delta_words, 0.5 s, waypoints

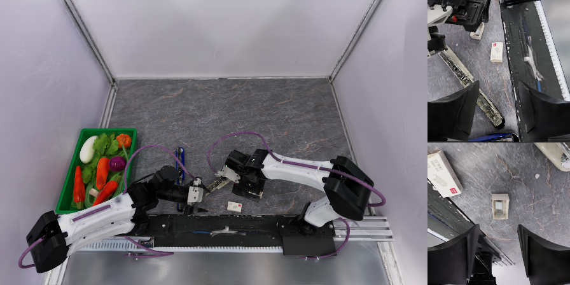R 141 896 285, -4 100 4, 33 -2 94, 62. L -43 850 234, 91 40 -7, -12 10 -99, 62. Camera 954, -2 87 48, 100 2 0

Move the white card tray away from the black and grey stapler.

R left 13 down 4 away 7 tipaway 1 cw 1 open 1 L left 1 down 13 near 8 tipnear 3 cw 3 tipleft 2 open 1
